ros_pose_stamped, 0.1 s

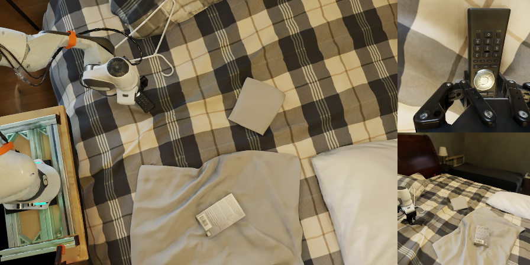R 390 305 13, 1 0 -100, 87 50 1, 48. Camera 565 -127 1487, 3 15 -99, 98 -20 0
pose: {position: {x: 0.3897, y: 0.3047, z: 0.0133}, orientation: {x: 0.501, y: 0.866, z: 0.001, w: 0.005}}
gripper: {position: 0.0483}

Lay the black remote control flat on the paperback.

pose: {position: {x: 0.3858, y: 0.3026, z: 0.0526}, orientation: {x: 0.502, y: 0.865, z: -0.003, w: 0.002}}
gripper: {position: 0.0080}
